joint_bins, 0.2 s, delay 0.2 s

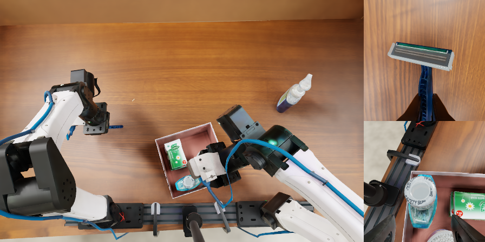R joints 38 69 55 -63 -42 -68, 108 -22 185, -28 64 -72, 93 37 -3, 52. L joints 8 100 62 -54 -1 -84, 284 289 47, -4 -1 -100, 100 4 -4, 9. Camera 64 29 787, 30 -1 -95, -1 -100 0

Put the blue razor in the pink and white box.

99 122 127 115 126 116 149 111 116 127 117 129 132 0
